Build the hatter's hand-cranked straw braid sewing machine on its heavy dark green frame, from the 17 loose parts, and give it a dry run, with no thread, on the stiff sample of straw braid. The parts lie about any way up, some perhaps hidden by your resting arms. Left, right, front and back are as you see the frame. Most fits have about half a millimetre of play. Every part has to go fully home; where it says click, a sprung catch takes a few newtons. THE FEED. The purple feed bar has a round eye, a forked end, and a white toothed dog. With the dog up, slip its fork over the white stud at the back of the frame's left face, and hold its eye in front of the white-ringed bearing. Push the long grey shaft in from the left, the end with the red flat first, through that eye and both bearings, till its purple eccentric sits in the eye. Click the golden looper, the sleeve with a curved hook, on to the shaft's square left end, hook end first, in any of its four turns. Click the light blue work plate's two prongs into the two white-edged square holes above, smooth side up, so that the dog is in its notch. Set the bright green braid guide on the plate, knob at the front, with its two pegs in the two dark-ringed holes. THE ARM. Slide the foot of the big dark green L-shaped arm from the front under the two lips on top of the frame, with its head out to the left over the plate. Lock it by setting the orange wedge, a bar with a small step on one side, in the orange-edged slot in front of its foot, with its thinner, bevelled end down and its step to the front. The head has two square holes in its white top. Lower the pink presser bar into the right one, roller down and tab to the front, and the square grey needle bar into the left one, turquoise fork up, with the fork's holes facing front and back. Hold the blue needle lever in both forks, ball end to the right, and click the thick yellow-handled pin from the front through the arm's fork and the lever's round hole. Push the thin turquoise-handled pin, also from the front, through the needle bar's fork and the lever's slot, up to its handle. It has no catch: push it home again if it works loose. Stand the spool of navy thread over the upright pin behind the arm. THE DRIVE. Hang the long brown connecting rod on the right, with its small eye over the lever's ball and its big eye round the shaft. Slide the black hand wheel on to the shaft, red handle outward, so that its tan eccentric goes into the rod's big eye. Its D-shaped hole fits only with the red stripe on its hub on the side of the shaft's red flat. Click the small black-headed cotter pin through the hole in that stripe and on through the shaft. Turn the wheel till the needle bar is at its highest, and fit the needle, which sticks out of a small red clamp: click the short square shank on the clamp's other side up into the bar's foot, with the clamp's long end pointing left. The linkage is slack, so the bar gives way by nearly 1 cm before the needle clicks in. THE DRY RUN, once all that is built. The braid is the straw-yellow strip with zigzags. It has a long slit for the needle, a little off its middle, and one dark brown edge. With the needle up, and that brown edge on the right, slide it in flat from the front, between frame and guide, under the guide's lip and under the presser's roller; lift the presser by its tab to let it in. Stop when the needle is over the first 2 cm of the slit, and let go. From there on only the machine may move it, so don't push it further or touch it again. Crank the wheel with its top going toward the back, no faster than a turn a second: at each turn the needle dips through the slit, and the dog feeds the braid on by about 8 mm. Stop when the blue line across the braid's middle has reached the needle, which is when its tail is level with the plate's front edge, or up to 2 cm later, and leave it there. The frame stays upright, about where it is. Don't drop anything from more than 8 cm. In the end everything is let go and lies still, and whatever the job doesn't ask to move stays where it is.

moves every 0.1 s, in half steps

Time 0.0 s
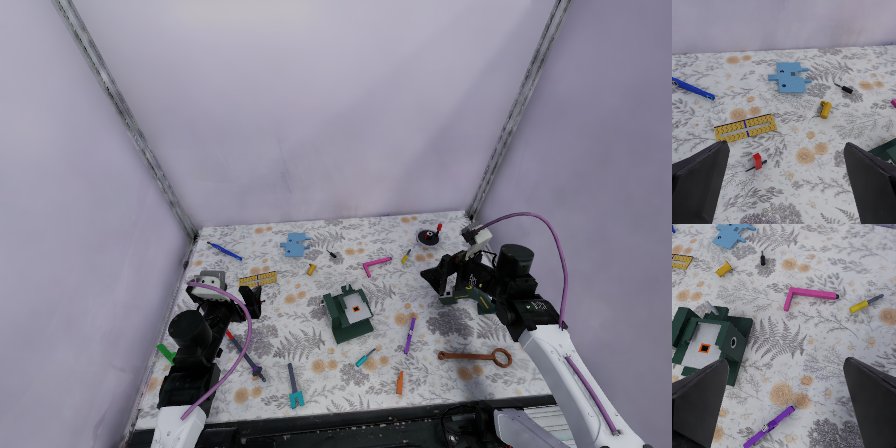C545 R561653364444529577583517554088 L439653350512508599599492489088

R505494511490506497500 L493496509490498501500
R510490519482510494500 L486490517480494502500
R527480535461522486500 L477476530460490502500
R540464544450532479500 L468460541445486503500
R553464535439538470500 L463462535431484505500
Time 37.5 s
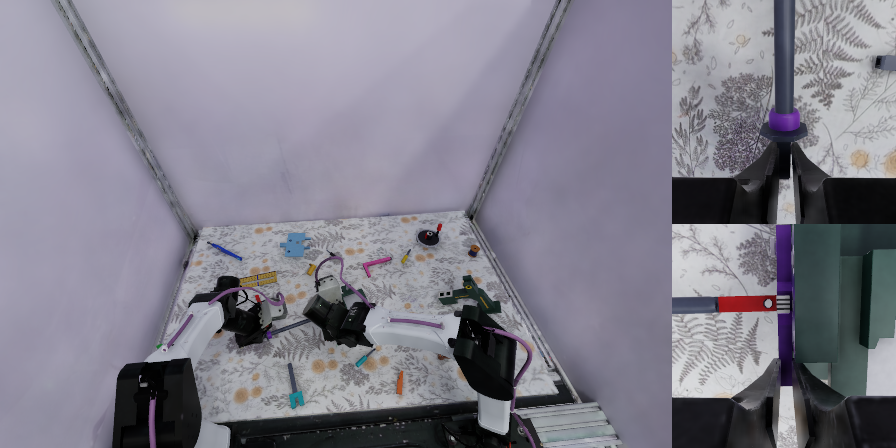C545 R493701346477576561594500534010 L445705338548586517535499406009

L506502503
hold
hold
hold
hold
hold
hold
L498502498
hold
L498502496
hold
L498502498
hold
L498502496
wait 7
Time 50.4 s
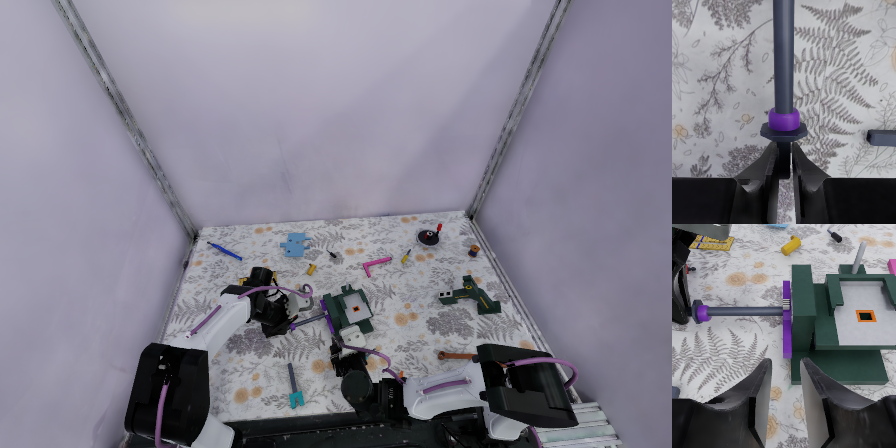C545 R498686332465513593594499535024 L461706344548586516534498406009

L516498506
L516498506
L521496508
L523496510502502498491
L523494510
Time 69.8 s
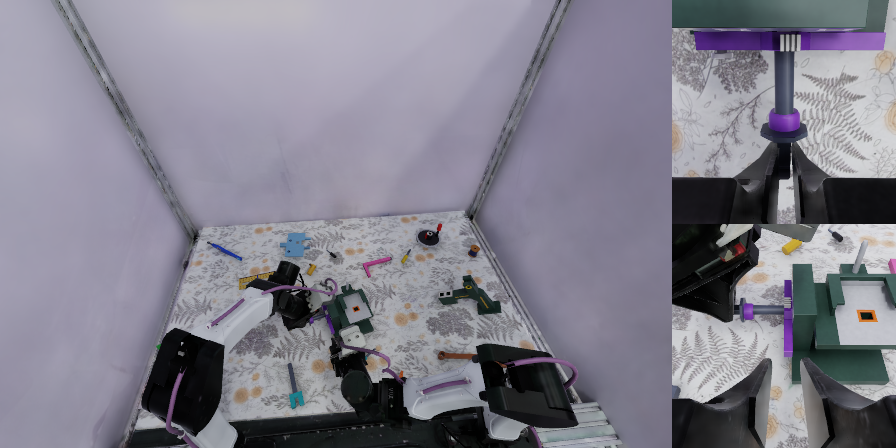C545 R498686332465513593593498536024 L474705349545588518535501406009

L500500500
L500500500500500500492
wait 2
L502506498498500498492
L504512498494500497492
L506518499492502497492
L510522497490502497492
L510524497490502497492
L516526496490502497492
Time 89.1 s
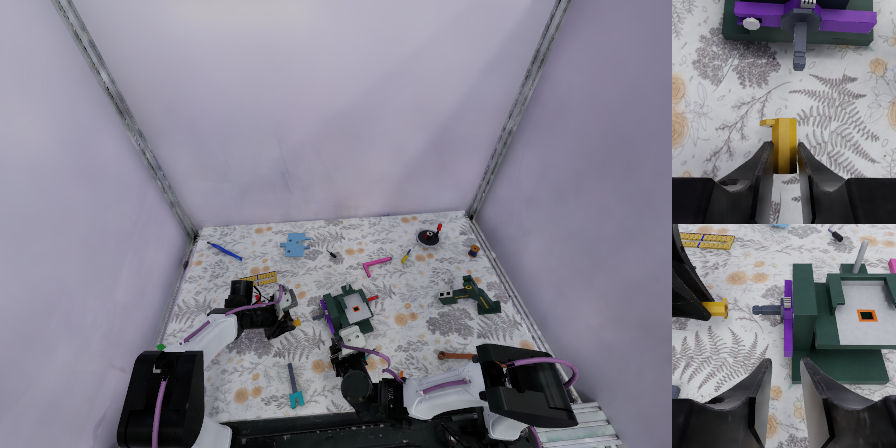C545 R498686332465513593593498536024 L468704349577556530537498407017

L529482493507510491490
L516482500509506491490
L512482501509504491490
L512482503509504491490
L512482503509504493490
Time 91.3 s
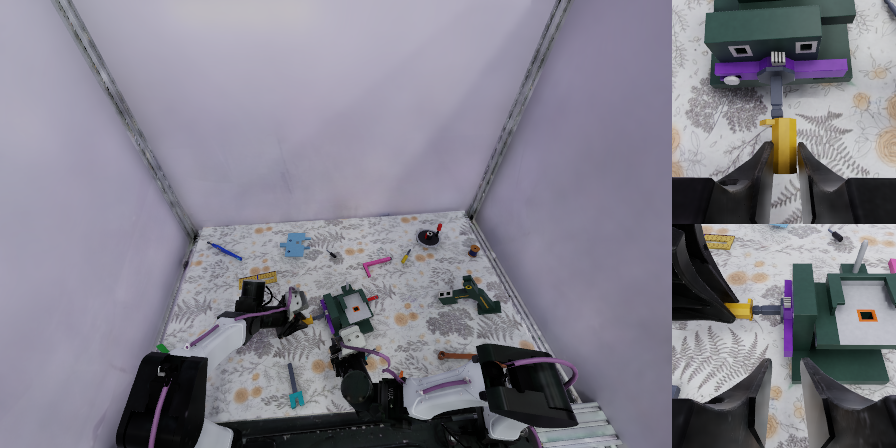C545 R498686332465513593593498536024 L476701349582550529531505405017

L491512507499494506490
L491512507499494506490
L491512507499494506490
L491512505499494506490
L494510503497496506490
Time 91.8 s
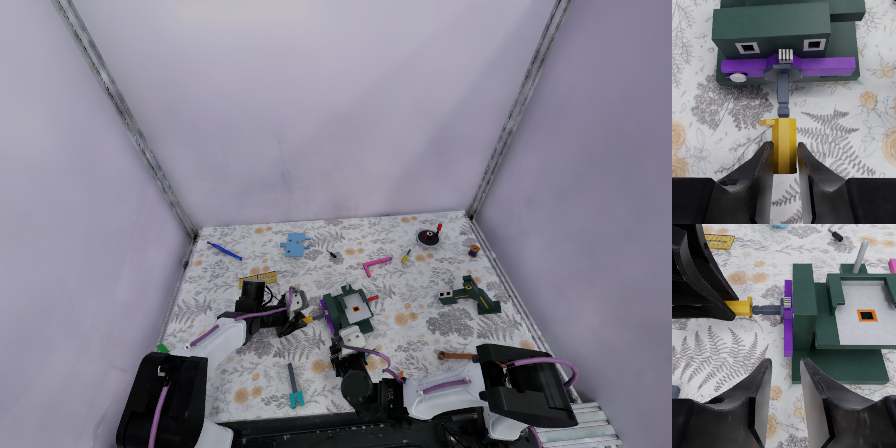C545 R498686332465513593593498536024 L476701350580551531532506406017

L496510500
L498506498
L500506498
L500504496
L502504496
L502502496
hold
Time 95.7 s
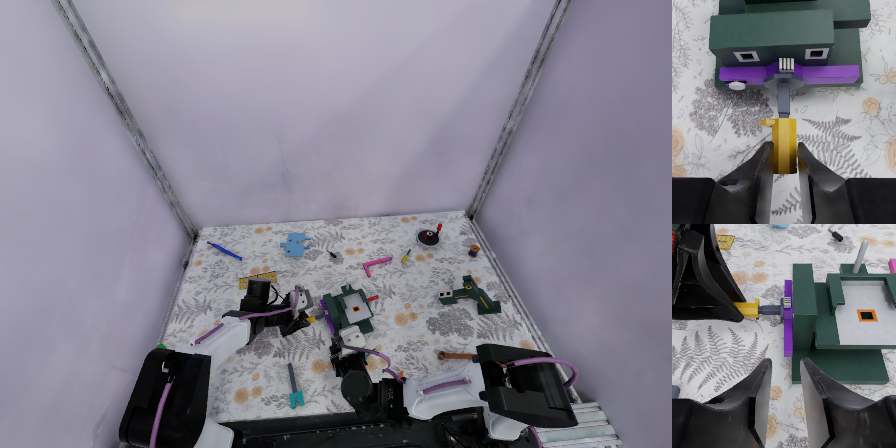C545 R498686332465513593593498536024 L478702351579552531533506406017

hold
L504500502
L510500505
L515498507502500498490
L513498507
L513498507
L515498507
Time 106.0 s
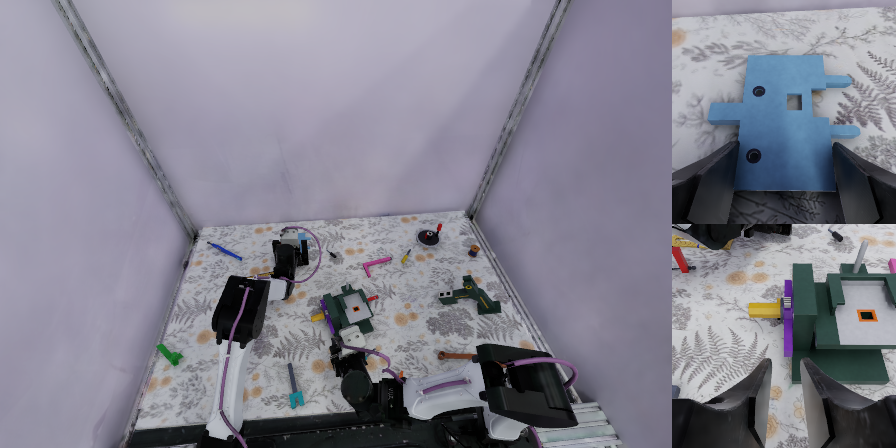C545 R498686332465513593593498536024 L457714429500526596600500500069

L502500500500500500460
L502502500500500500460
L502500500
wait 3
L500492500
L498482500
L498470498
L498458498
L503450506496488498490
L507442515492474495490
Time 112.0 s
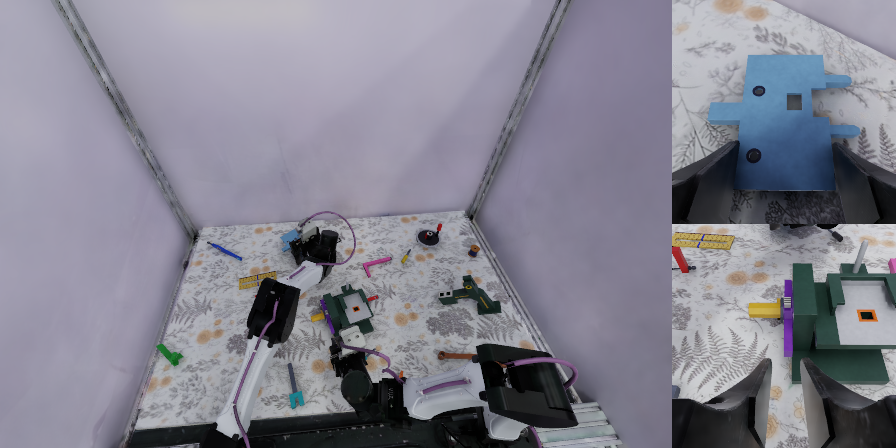C545 R498686332465513593593498536024 L461711430439526575577498564069

L498522496
L498522496
L498520496
L498516496
L500508498
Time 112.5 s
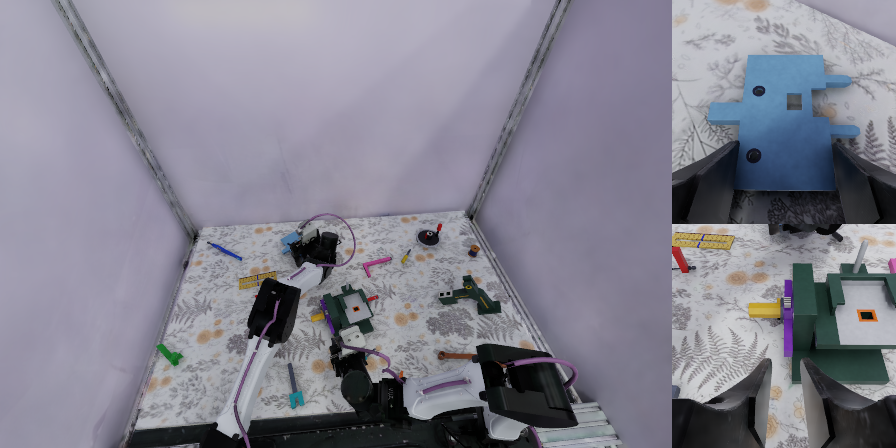C545 R498686332465513593593498536024 L461714430439527574577499564069

hold
hold
hold
L500498500500500500518
L500498500500500500518
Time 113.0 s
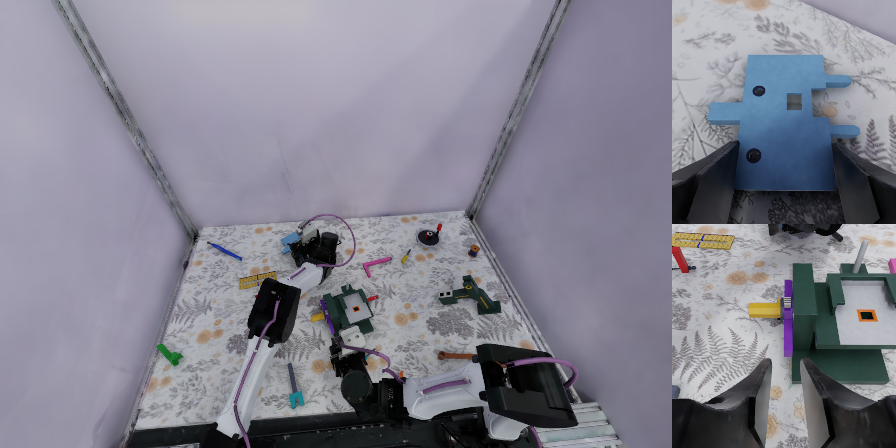C545 R498686332465513593593498536024 L461714430439527574577499564077

L500498500500500500518
hold
L505490492
L509482487
L523466472
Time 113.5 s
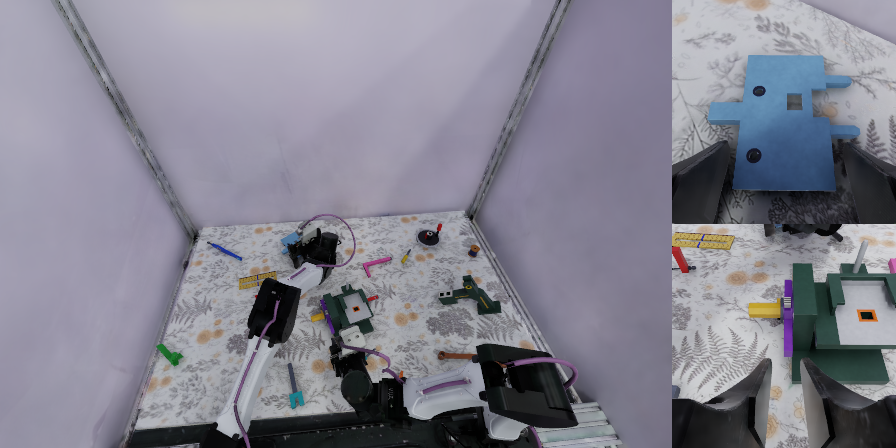C545 R498686332465513593593498536024 L461714430438526574577499564086

L530448457
L515436467482520496500
L498426484467542493500
L465432513457570486500
L439442532455588484500
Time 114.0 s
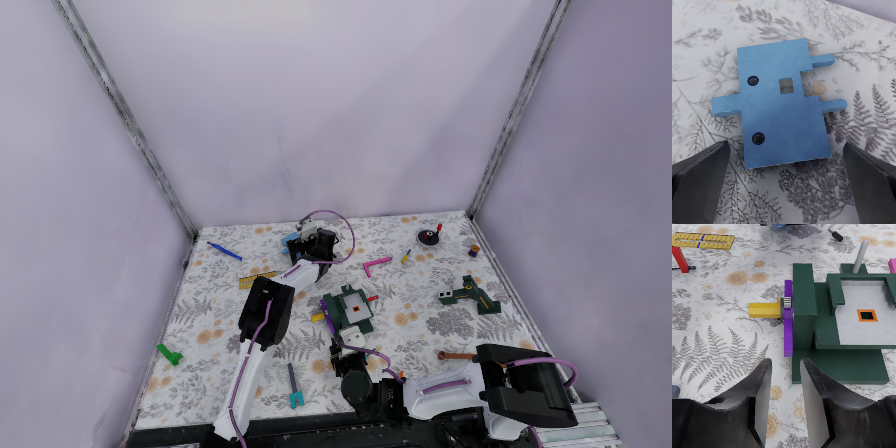C545 R498686332465513593593498536024 L462709427455540580588504548086

L421464531459602484460
L430484519465614487460
L458488494477626486465
L482472480491634485493
L490446461514634481500
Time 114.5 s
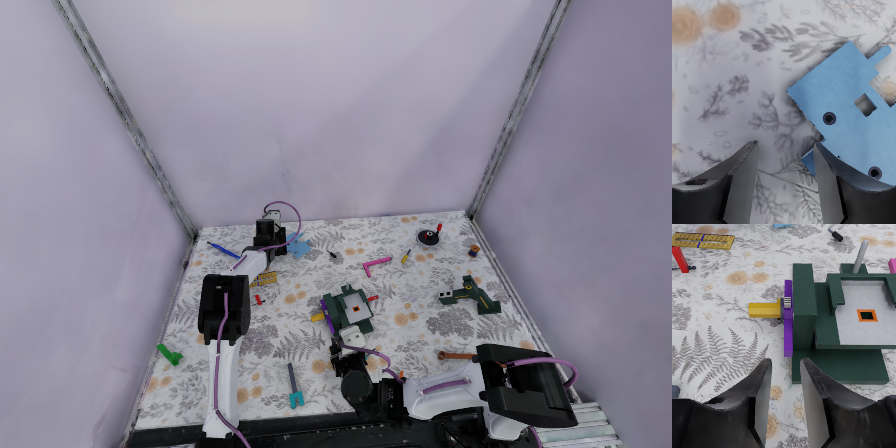C545 R498686332465513593593498536024 L440711430506558581600497494042

L493418449532634479500
L492406435550628477500
L492396435567624476500
L532424459562600478500
L570454485554580483500
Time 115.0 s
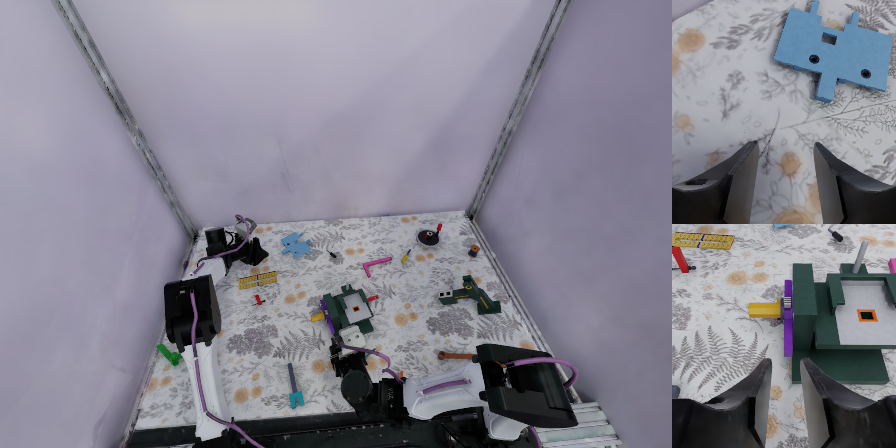C545 R498686332465513593593498536024 L431705422559538571579492439042

L586480504539554490500
L590512509523540492500
L562512506513526495500
L533492507510516497500
L515472507512512499500
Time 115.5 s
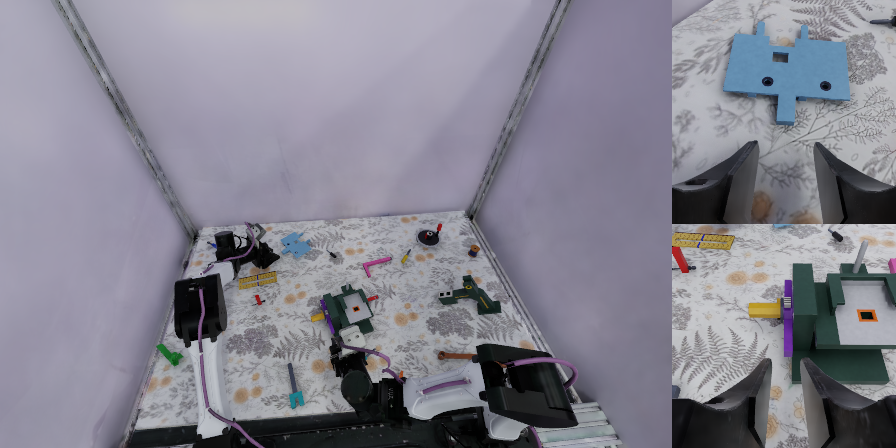C545 R498686332465513593593498536024 L441709422572530563567494426042

L511466509514510499500
L509470507512510499500
L510474505510508499500
L510478505508508499500
L508486503506506499500
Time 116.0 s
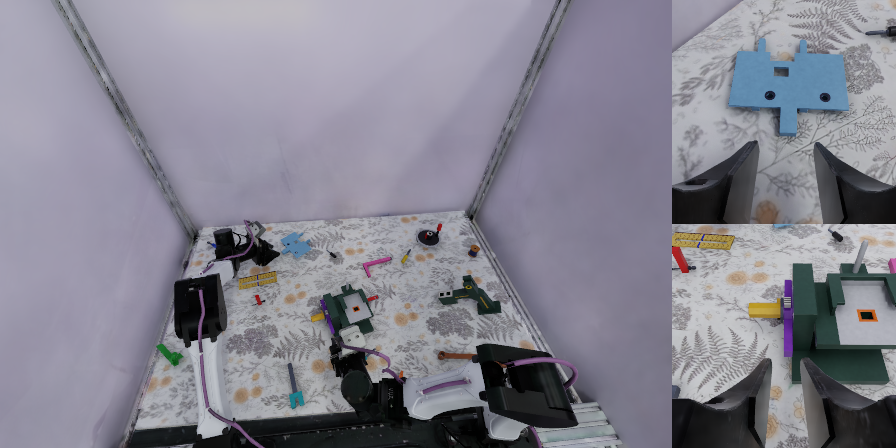C545 R498686332465513593593498536024 L442706423573527562565498424042

L506492501
hold
L502504498
L500504498
L500504500
L500504500
L500504500
L500504500
L500504500
L500504500
L500504500
L500504500
L500504500
L500504500
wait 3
L511516509
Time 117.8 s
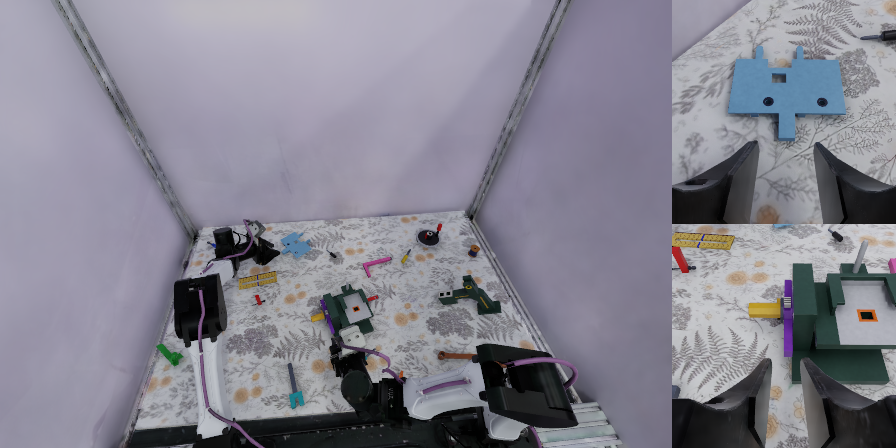C545 R498686332465513593593498536024 L442705423575526561564499423042

L523526516
L524528520
L524524520
L518514522
L510504523
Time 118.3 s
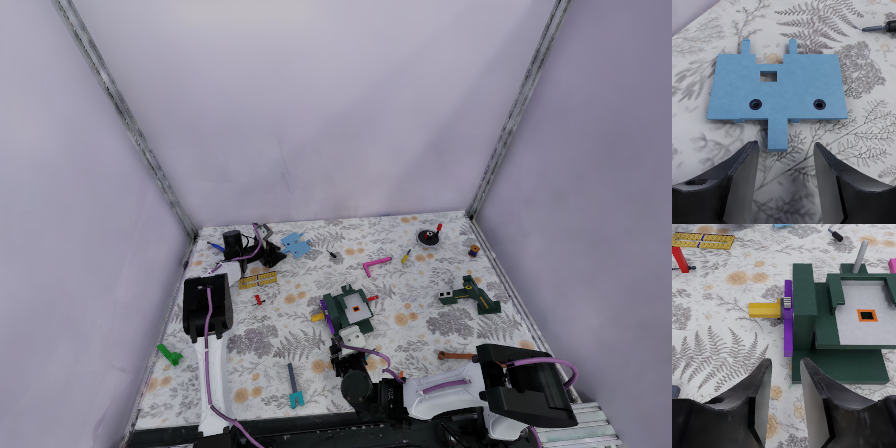C545 R498686332465513593593498536024 L447712425576527560562498422042

L508500523
L506502519
L505500515
L507502515
L507502515
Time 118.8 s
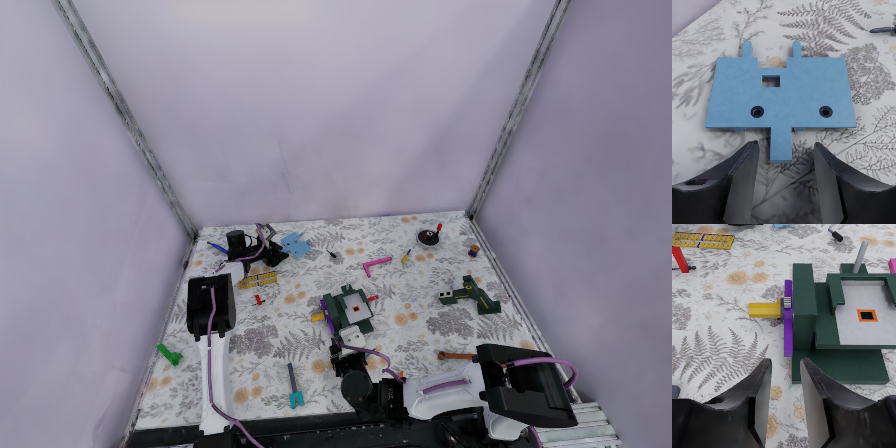C545 R498686332465513593593498536024 L449714427575527560563499422042

L506502517
L505500513
L501500508
L499500506
L498500504
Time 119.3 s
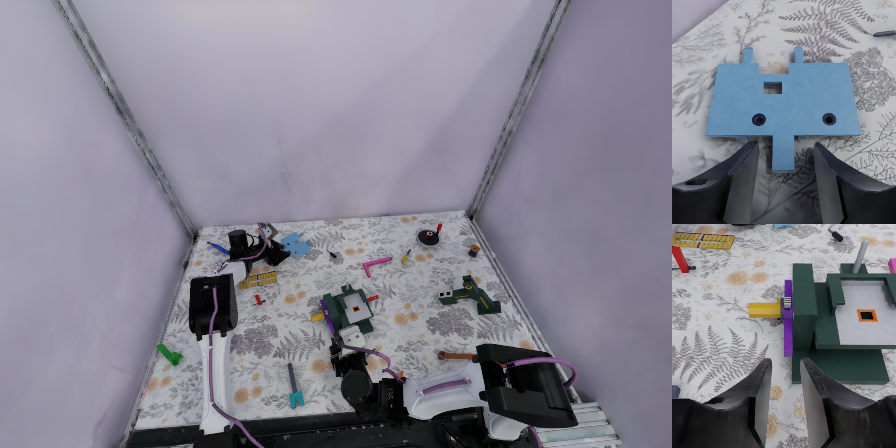C545 R498686332465513593593498536024 L450714428575526560563500422042

L498500504
L498500504
hold
hold
hold
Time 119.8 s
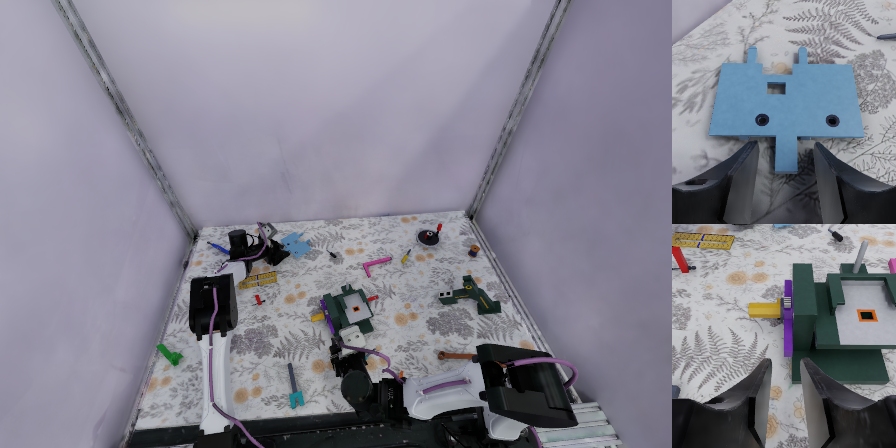C545 R498686332465513593593498536024 L450714429574526562564499423042

L500500500500500500460
L500500500500500500460
L500500500500502500470
L500502498500502500485
L500500498500502500485
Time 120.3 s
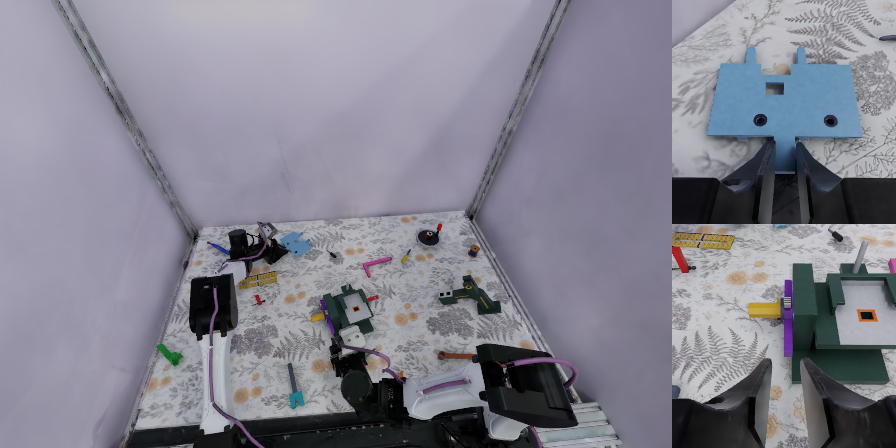C545 R498686332465513593593498536024 L450714429574526562564499423016

L500502496500502500485
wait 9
L500492498
L500482498
L500470498
L500458498
L490436481498502502490
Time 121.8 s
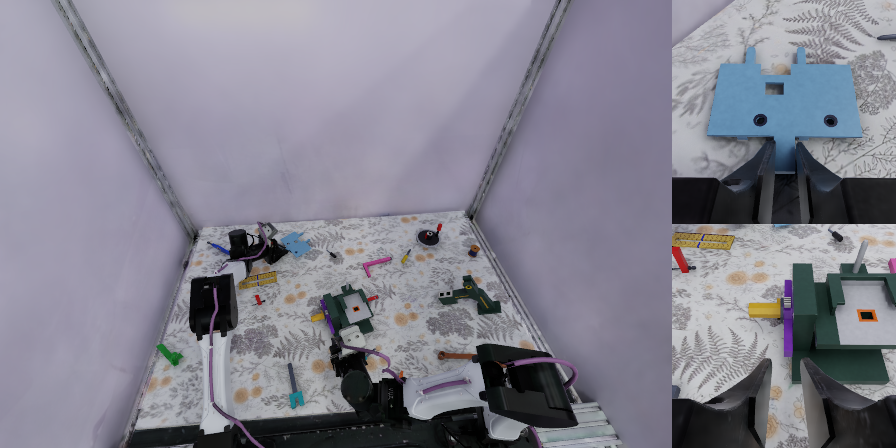C545 R498686332465513593593498536024 L450714429575526561564499423016

L482416462497504506490
L478396412495512510490
L476380369497520514490
L477372337503524512490
L484372328509528511490
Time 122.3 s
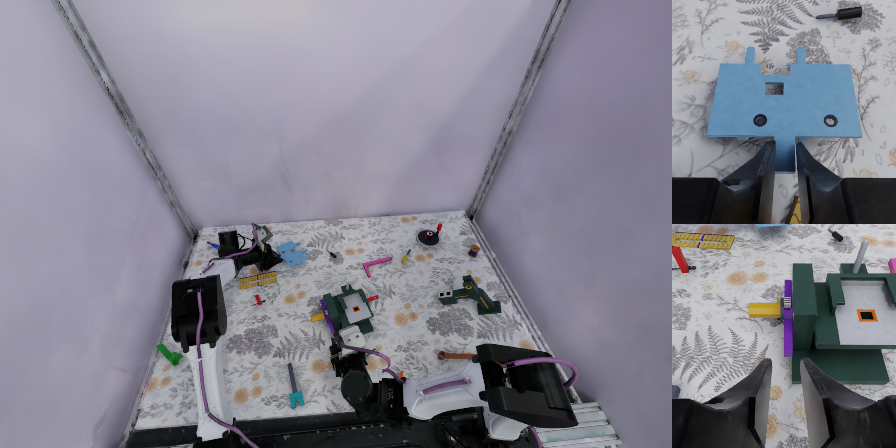C545 R498686332465513593593498536024 L448703409577535552558495418016

L501394317512530505490
L516416313510530501490
L529438306506530497490
L535446306507528493490
L540450307509524489490
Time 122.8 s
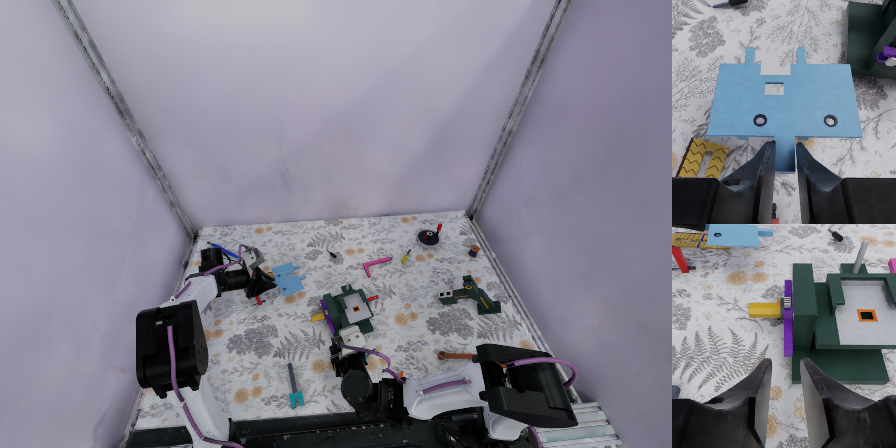C545 R498686332465513593593498536024 L450693375584536541545496411016

L548456308511522487490
L559468323511520485490
L565478341512520483490
L558486393509514485490
L552492437507510487490
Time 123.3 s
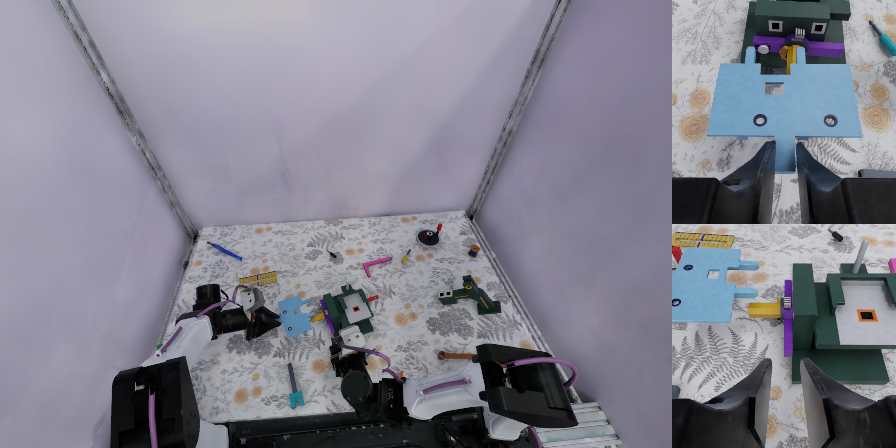C545 R498686332465513593593498536024 L459691345589531534537497407016

L540490478507508489490
L530488497507506491490
L518484504507502491490
L514484499505502492490
L511486495503502492490
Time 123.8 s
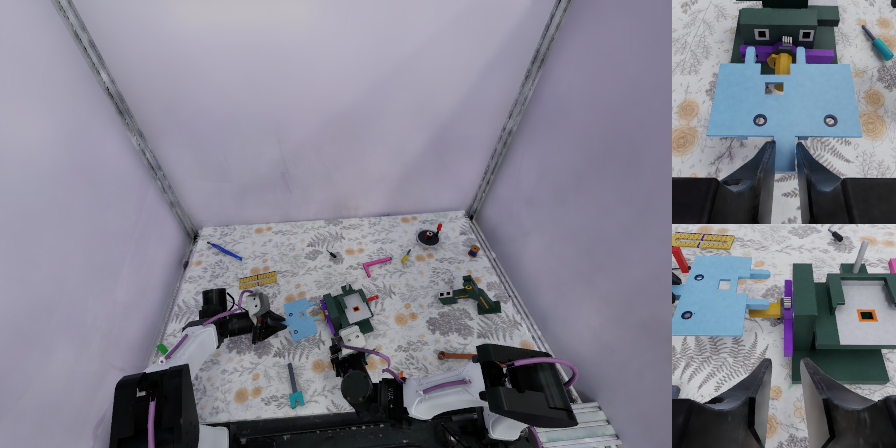C545 R498686332465513593593498536024 L462692344589530534536498407016

L511484493503504492490
L511484491503504492490
L511484491503504492490
L509486491503504494490
L507488495
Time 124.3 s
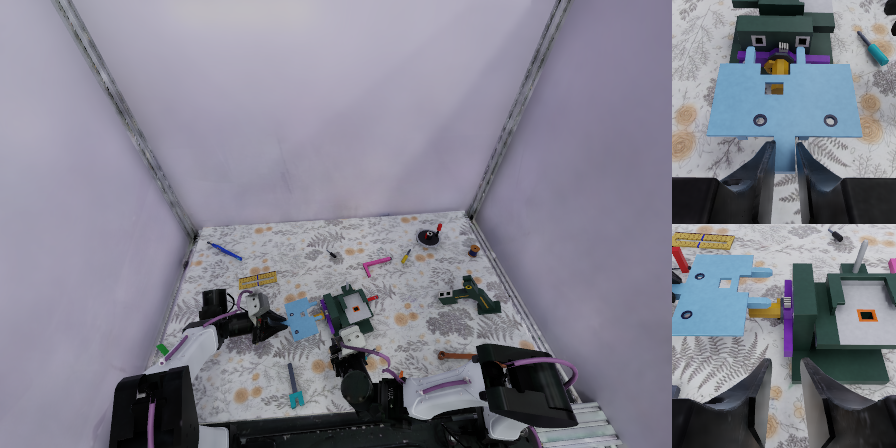C545 R498686332465513593593498536024 L463691344590527533535498406016

L504492496
L502496498
hold
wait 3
L502506500
L506512503
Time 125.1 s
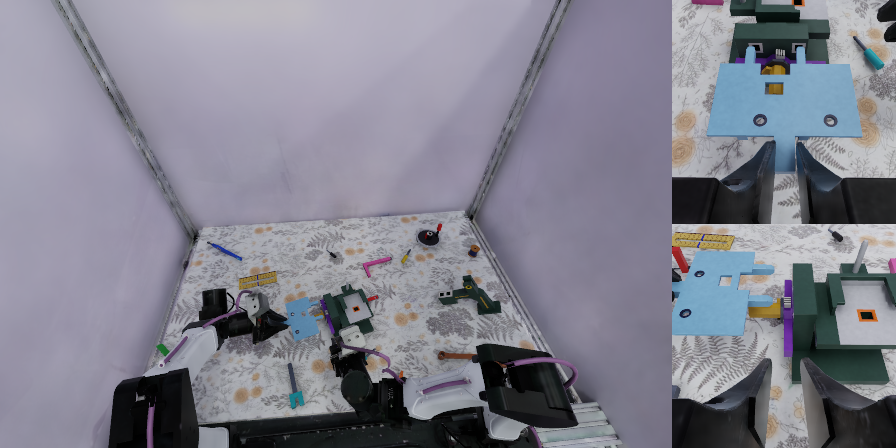C545 R498686332465513593593498536024 L464690343591526532533499406016

L512518503
L511522507
L509520509
L505520515
L505524515
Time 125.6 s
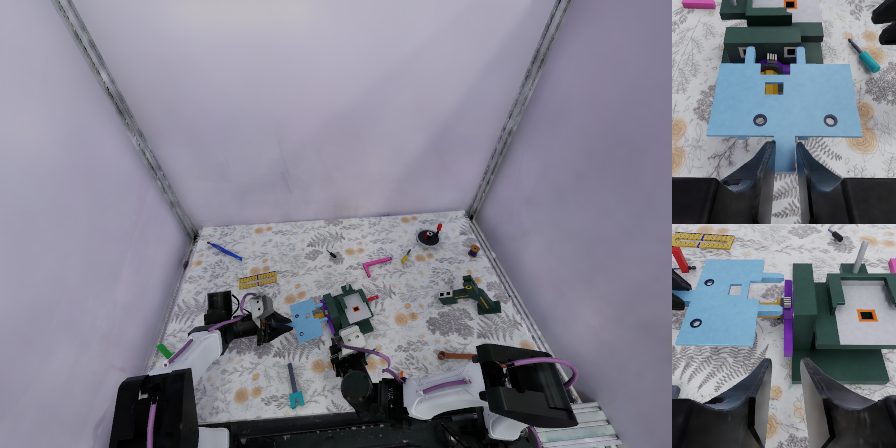C545 R498686332465513593593498536024 L467691343592524531532499405016

L503526514
L503526514498496504490
L502524516498494504490
L500522516497494506490
L499522514497494506490
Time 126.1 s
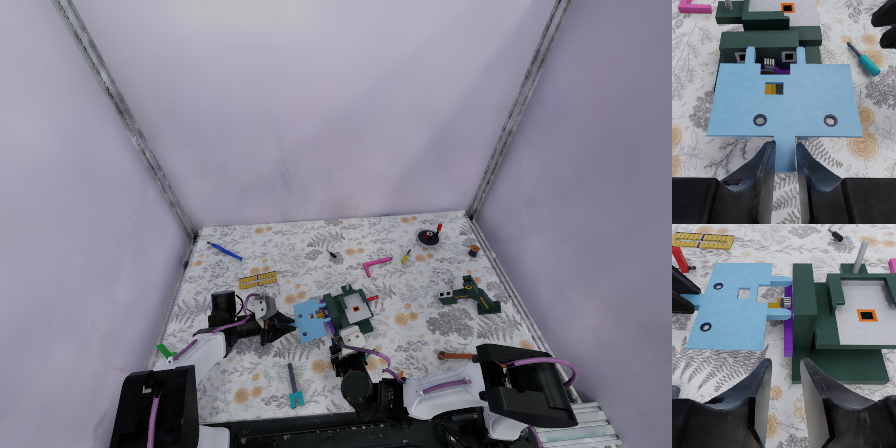C545 R498686332465513593593498536024 L469692343593523530531499405016

L495520514497492506490
L491522513497492508490
L491520513499492508490
L491520513499494508490
L493518511499494506490
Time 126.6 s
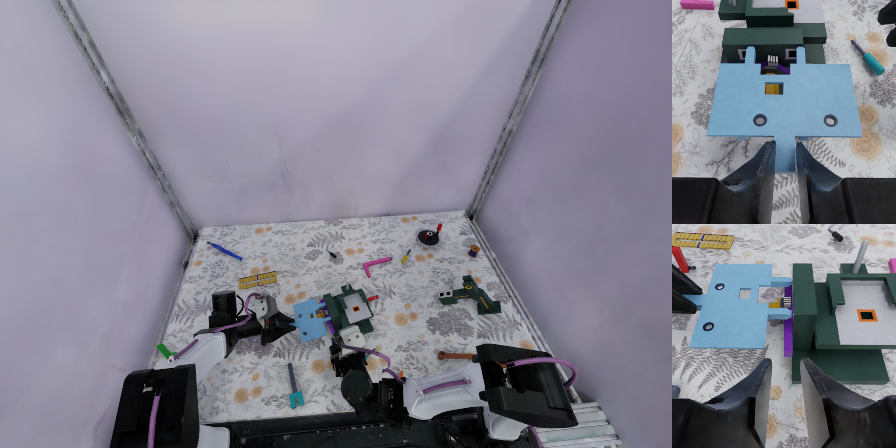C545 R498686332465513593593498536024 L469694344592524531532499405016

L495514508500496504490
L497506506
hold
hold
hold
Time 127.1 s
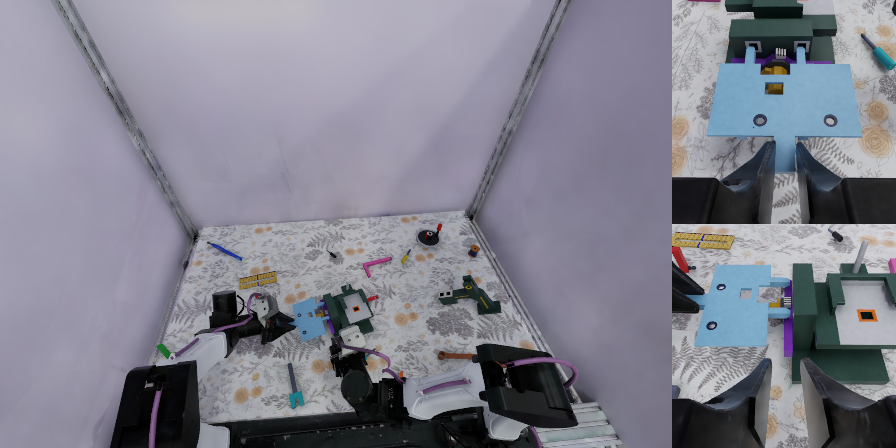C545 R498686332465513593593498536024 L468695345591526533534500406016

hold
hold
hold
L504500498
hold
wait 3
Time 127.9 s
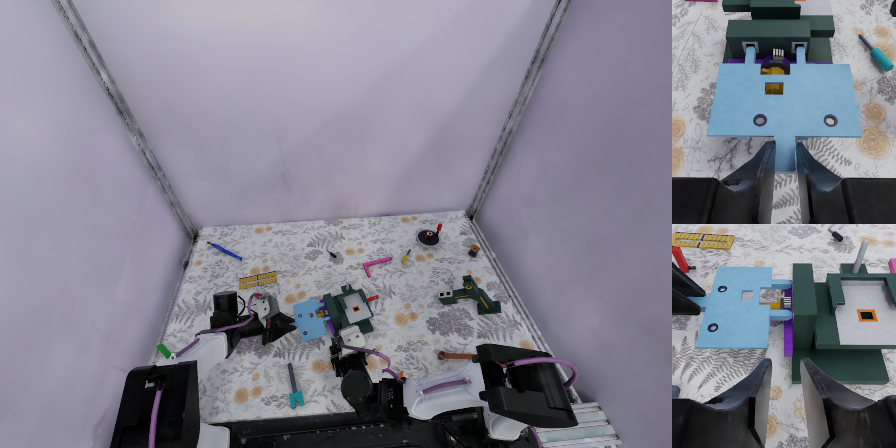C545 R498686332465513593593498536024 L469695345591526532534499406016

hold
L502500502
hold
L504500502
L506500503
L504500500
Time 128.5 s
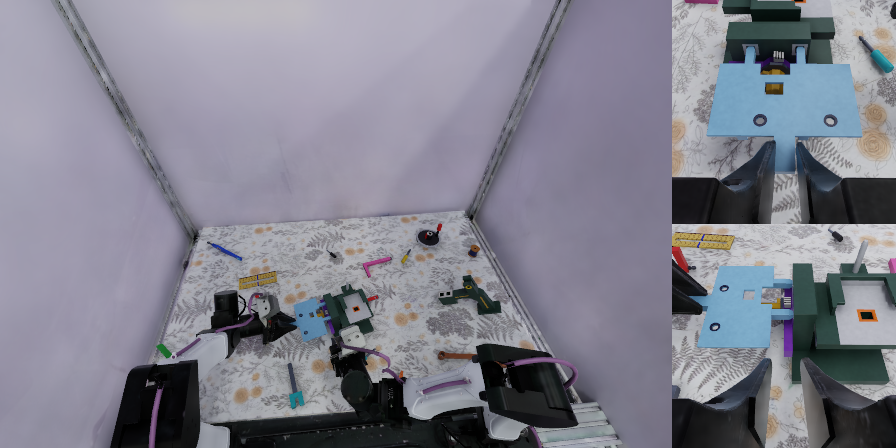C545 R498686332465513593593498536024 L469695345591525532533499406016

hold
hold
hold
L506502503
L512500505
L512500505
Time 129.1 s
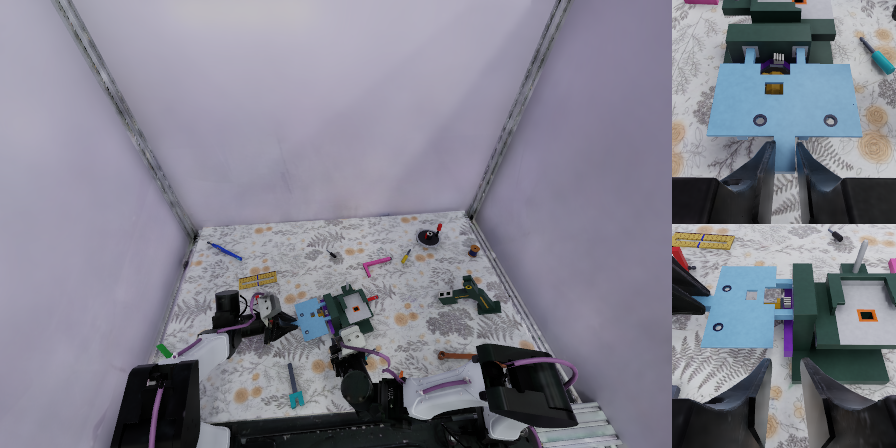C545 R498686332465513593593498536024 L470695345591526532534499406016

L508500505
L500500500
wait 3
L502502502
L502506502504502502490
L504506500
L508508499
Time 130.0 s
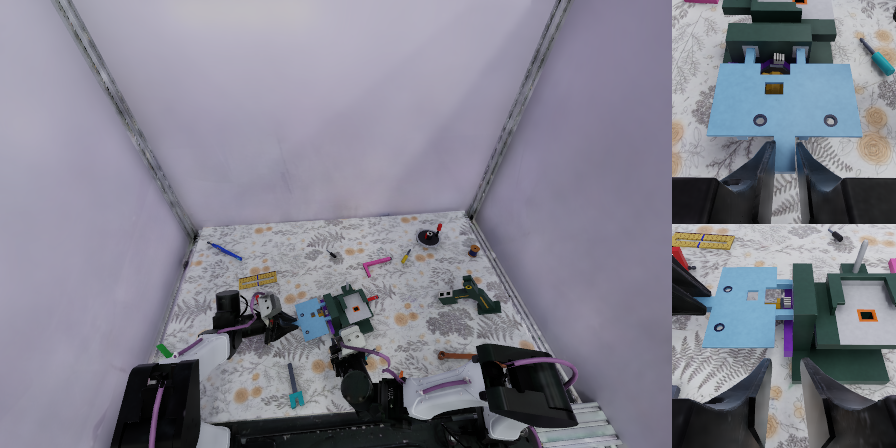C545 R498686332465513593593498536024 L470695345591526533534499406016

L509502495
L511498493
L507494495
L506488497
L500488502
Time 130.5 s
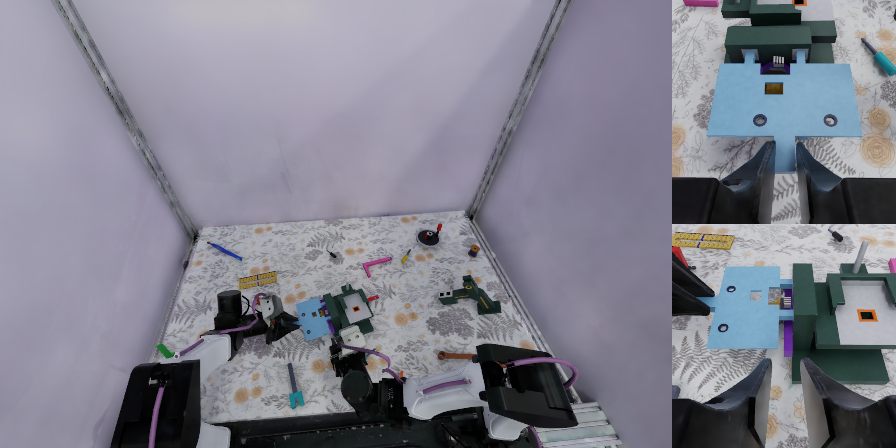C545 R498686332465513593593498536024 L471695346591526533534501406016

L495488510
L495494512
L495498514
L497502510
L502504504
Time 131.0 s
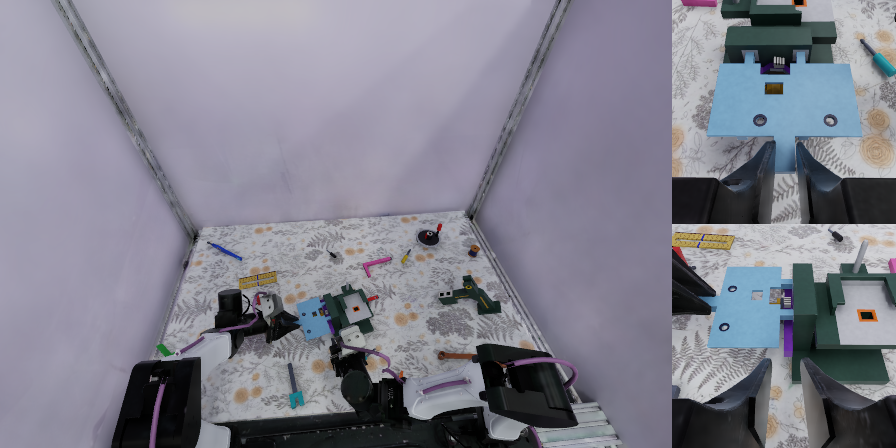C545 R498686332465513593593498536024 L471696346591525532533500406016

L500506502
L502502498
L503502494
L502498496
L502496498
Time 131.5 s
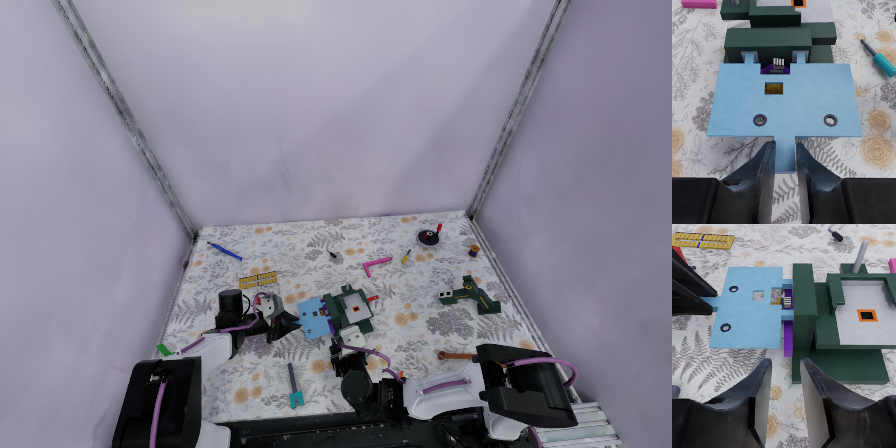C545 R498686332465513593593498536024 L472696346591525532533500405016

L500496498
L500496498
L500496498
L500496498
L500496498
L500496498
hold
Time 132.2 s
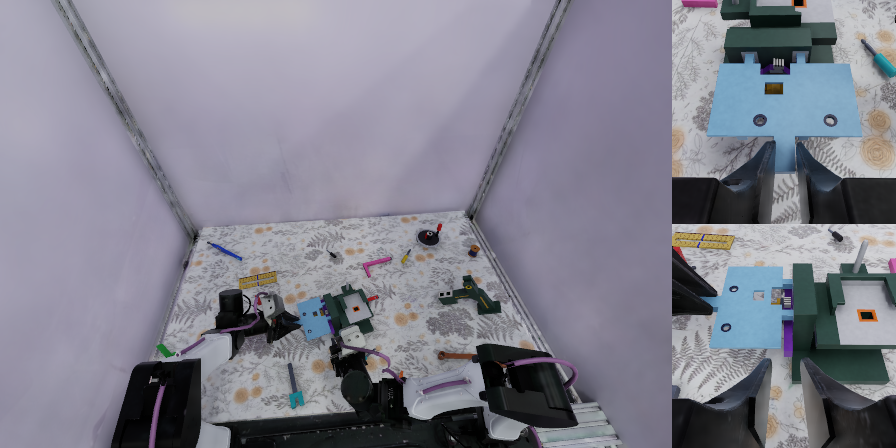C545 R498686332465513593593498536024 L472695346591526532533500406016

hold
hold
hold
hold
L506498503
L512498503
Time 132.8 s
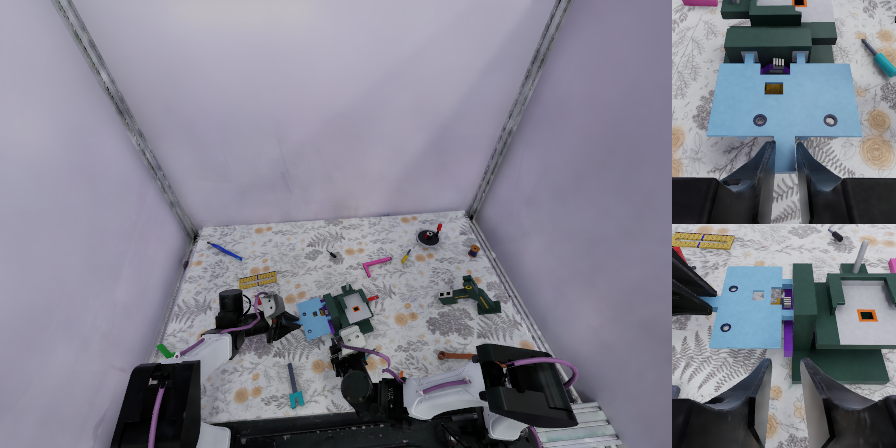C545 R498686332465513593593498536024 L472695346591526533534500406016

L512498505
L516498506
L515500507
L519498508502504498490
L521496508
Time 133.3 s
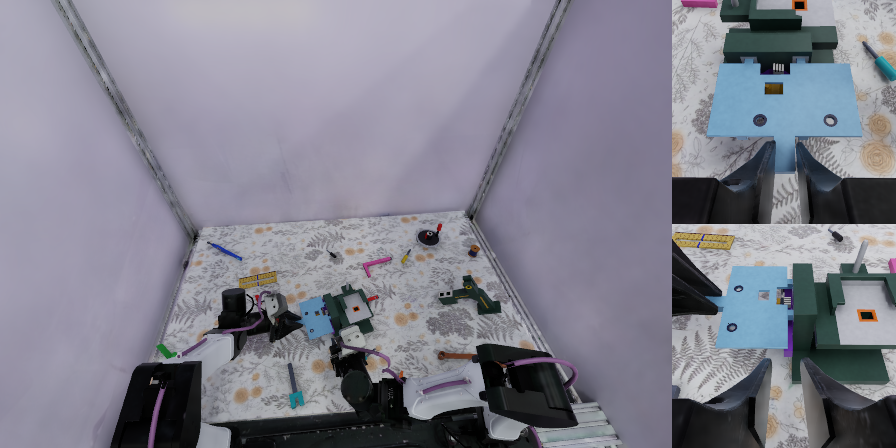C545 R498686332465513593593498536024 L473695347591527533534500406016

L521494508504506498490
L523490510506506497490
L521492508506506497490
L525488510508508497490
L525486510510510497490
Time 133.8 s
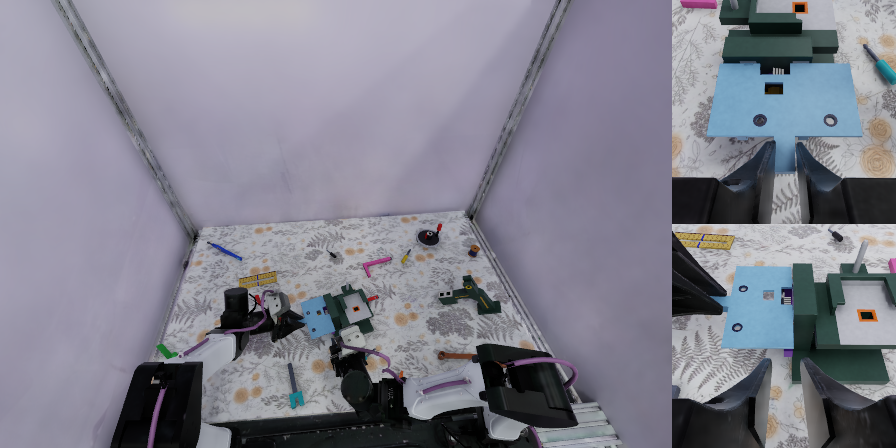C545 R498686332465513593593498536024 L475695347590528533534500406016

L527484513512510497490
L500500500500500500490
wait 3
L502500500500500500535
L502500500500500500535
L502500500500500500531
hold
